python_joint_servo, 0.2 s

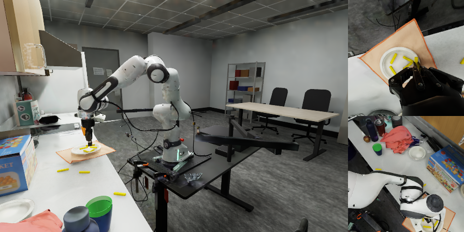R joints 41 25 -75 -128 34 129 -29, 453 -278 206, 1 2 -100, 45 89 2, 9. Camera 811 850 612, -68 -70 -21, -71 70 0
arm.servo_j([0.723, 0.436, -1.318, -2.231, 0.589, 2.252, -0.504])
arm.gripper.move(0.009)

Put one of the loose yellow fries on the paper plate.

arm.servo_j([0.599, 0.481, -1.265, -2.173, 0.600, 2.233, -0.532])
arm.gripper.move(0.000)
